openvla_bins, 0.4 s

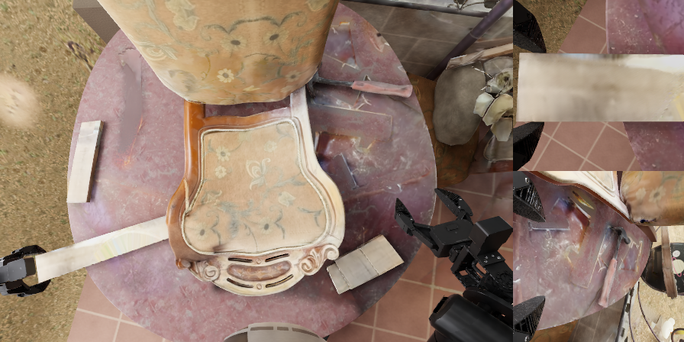R 394 52 683, -15 -66 74, 97 -25 -3, 92. L -666 304 875, 11 15 98, 29 94 -18, 83. Camera 890, -6 -18 -98

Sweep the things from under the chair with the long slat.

128 128 128 128 128 128 255 134 127 128 128 128 128 114
